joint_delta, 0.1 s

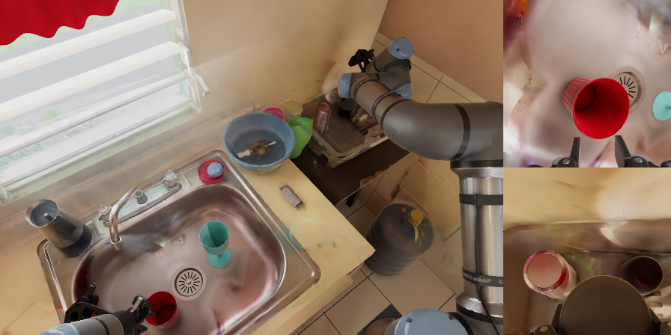R joints -123 -147 -60 -43 103 -31, 704 -855 160, 40 1 -91, -1 -100 -1, 67. L joints -82 -90 -143 -30 71 -23, 397 145 189, 17 -31 -94, 47 -81 35, 34. Camera 128 18 1050, 47 -33 -82, -57 -82 0

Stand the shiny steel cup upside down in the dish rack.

R496411505595501492460 L458425520535578465499
